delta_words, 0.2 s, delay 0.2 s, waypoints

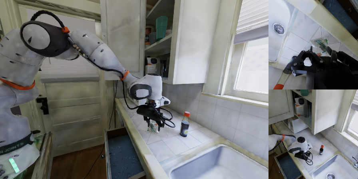R 130 346 492, 9 99 13, -81 -1 58, 67. Camera 415, 0 19 98, 100 -1 0

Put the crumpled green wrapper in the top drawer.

R left 46 up 6 near 15 cw 7 close 40
